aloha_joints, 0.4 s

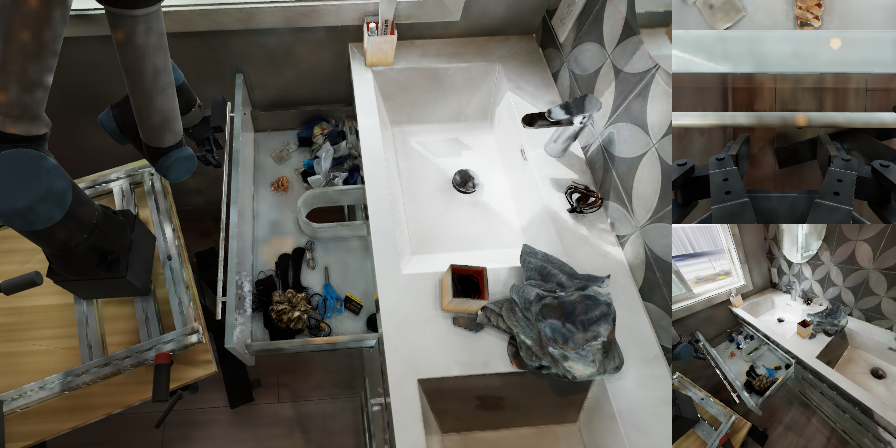R joints -140 -45 148 -200 -96 40, 195 307 -127, 17 0 -99, 0 -100 0, 50. Camera 453 -383 794, 4 45 -89, 100 -7 0
[-2.438, -0.793, 2.577, -3.487, -1.680, 0.697, 0.58]

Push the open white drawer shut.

[-2.454, -0.792, 2.569, -3.481, -1.679, 0.680, 0.58]
